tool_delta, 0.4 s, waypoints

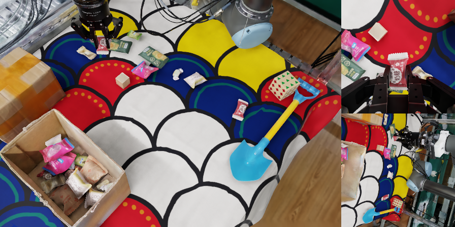R -170 629 583, 1 100 0, -100 1 -7, 28. Camera 744, 4 87 49, 100 -4 0

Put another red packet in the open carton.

R559517428496504500501
